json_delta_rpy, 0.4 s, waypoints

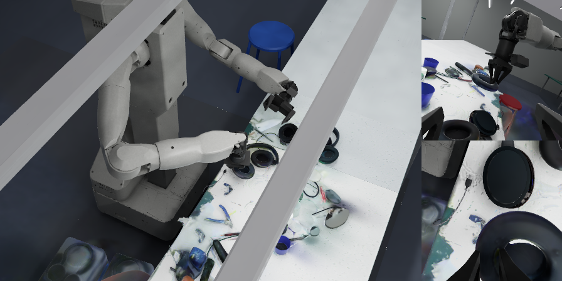R 522 -207 128, -11 18 -98, 92 39 -3, 17. L 570 76 187, 5 -98 17, -91 2 42, 89. Base. Camera 1025 -1424 1813, -30 58 -76, 89 45 0

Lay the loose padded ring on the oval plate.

{"right": {"position": {"x": -35.1, "y": 23.0, "z": -10.3}, "rotation": {"roll": -0.1, "pitch": -0.6, "yaw": -12.6}, "grip": 0.12}, "left": {"position": {"x": 0.0, "y": 0.1, "z": 0.2}, "grip": 1.00}}
